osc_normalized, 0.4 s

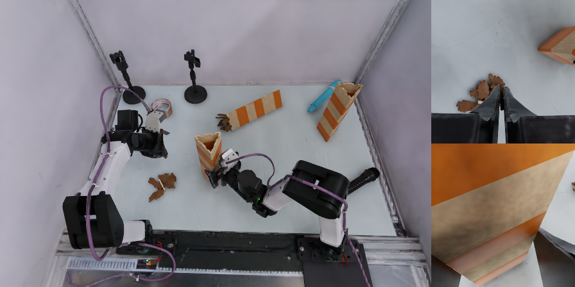R 270 78 94, 72 69 -8, 69 -73 1, 73. L 293 257 144, 48 -43 -76, -39 -88 25, 2. Camera -184 21 963, 53 6 -85, 4 -100 -4

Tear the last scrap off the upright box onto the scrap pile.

[-0.001, 0.002, -0.001, 0.007, -0.006, 0.002, -0.56, -0.172, 0.243, -0.444, -0.034, 0.112, 0.154, 1.00]
